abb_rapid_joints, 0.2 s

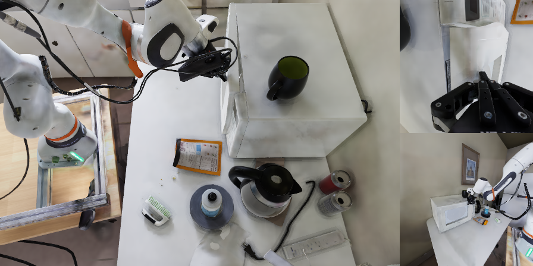R joints 2 -7 -2 -144 -40 167 -40, 568 13 278, 52 -14 -84, -82 20 -54, 0. Camera 357 -515 960, 11 45 -89, 97 -24 0
MoveAbsJ [1.6,-6.8,-2.1,-144.4,-40.2,167.4,-40.4], vmax, fine, tool0;
g_MoveTo 0.0;

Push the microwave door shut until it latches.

MoveAbsJ [1.7,-3.4,-2.8,-140.7,-38.0,167.9,-43.0], vmax, fine, tool0;
